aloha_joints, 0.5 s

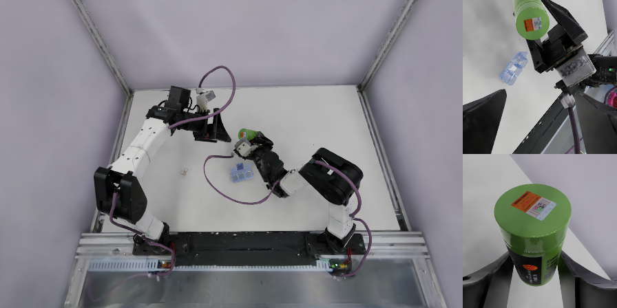R joints 47 110 37 70 25 -44, 383 -38 116, 93 37 -5, 29 -65 70, 49. L joints -17 91 81 -44 43 -12, 313 84 222, 21 -77 -60, -41 -63 66, 81. Camera -169 19 955, 50 4 -87, 0 -100 -4
[-0.292, 1.589, 1.414, -0.772, 0.748, -0.218, 0.93, 0.814, 1.918, 0.646, 1.229, 0.438, -0.776, 0.57]

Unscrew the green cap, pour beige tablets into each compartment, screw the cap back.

[-0.269, 1.856, 1.931, -1.281, 0.718, -0.426, 0.88, 0.870, 1.844, 0.695, 1.132, 0.534, -0.837, 0.08]
